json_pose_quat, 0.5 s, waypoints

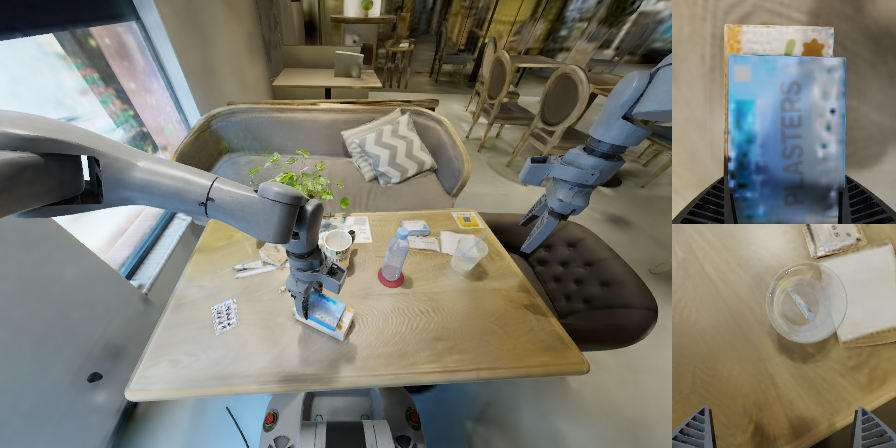R 472 -489 233, 0 0 -100, 88 -48 0, 94. L 361 89 73, -1 0 -100, -90 43 1, 72. Base. Camera 58 23 685, 71 0 -70, -1 -100 0
{"right": {"position": [0.472, -0.489, 0.233], "rotation": [0.000, 0.861, 0.509, 0.002], "gripper": 0.094}, "left": {"position": [0.361, 0.089, 0.073], "rotation": [0.003, 0.532, -0.846, -0.002], "gripper": 0.072}, "base": [0.000, 0.000, 0.000]}

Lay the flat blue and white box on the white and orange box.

{"right": {"position": [0.471, -0.489, 0.233], "gripper": 0.096}, "left": {"position": [0.364, 0.089, 0.073], "rotation": [0.000, 0.532, -0.847, 0.000], "gripper": 0.070}}
